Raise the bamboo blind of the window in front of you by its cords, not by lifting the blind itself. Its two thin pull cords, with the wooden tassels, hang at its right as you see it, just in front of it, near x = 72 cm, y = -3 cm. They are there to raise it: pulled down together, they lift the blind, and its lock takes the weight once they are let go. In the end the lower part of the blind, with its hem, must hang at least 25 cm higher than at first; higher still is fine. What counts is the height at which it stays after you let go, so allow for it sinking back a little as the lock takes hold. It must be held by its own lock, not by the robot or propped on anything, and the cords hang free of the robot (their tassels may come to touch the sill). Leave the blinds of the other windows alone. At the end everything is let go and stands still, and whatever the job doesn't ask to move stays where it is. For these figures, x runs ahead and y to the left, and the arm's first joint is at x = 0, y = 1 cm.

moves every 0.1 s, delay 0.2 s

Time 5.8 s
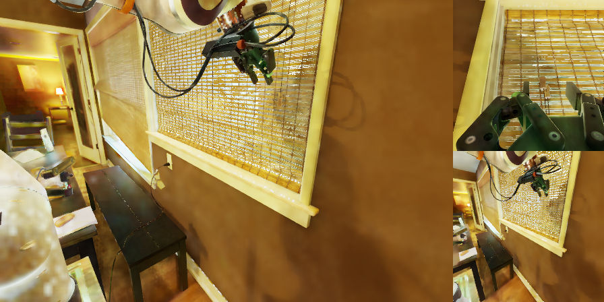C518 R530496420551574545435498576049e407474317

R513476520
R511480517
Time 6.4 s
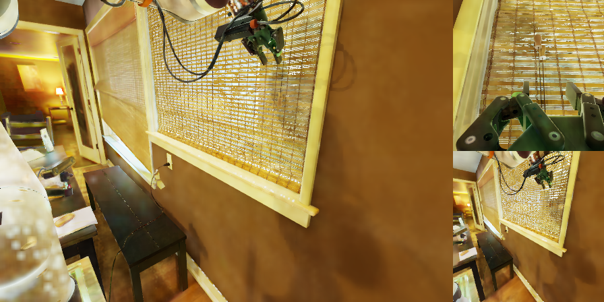C518 R536484430554571546435500576049e415474326

hold
hold
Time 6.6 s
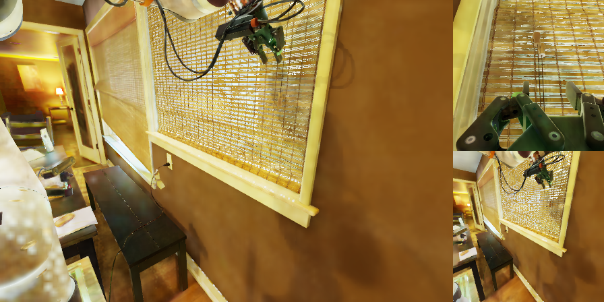C518 R537484430554571546435500576049e416474326

hold
R506496505
R513492510
R519488515
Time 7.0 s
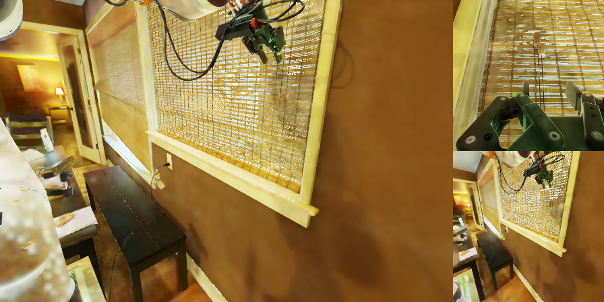C518 R537483430554571546435500576049e417474327

R519489514
R514490511
